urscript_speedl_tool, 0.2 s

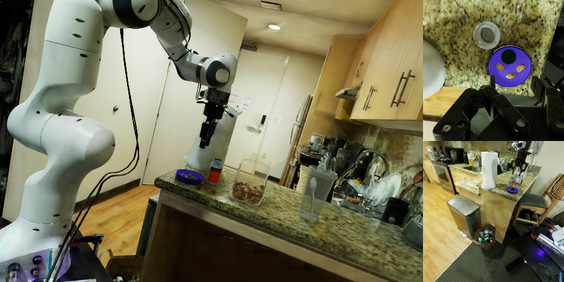R 24 198 1070, -2 100 5, -24 4 -97, 58. Camera 351, 4 16 99, 97 -26 0

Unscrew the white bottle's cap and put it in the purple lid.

speedl(in_tool([0.002, 0.001, -0.003, -0.03, -0.01, 0.02]), a=5)
rq_move(2)
